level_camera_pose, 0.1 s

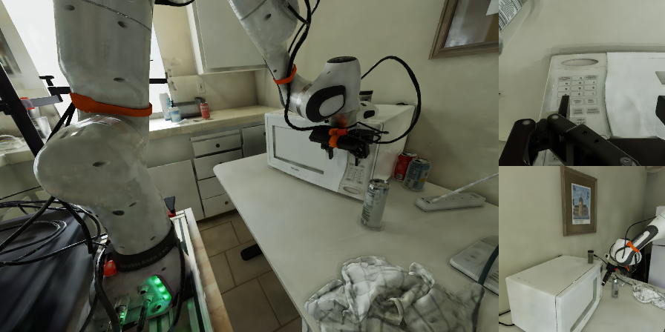R 316 296 620, 24 94 24, -67 -2 74, 89. Camera 469, -4 42 91, 100 9 0
R579574405524594524433498574089

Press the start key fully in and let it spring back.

R585587398524593527434495575089
